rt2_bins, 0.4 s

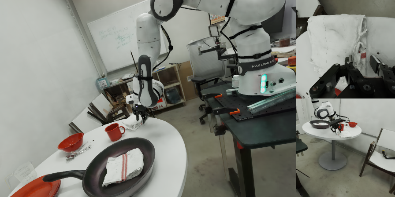R 625 -173 26, 34 -24 -91, -77 48 -42, 45. Camera 351 672 445, 19 -93 -31, -95 -10 -30

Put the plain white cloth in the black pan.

0 128 128 128 128 129 129 253
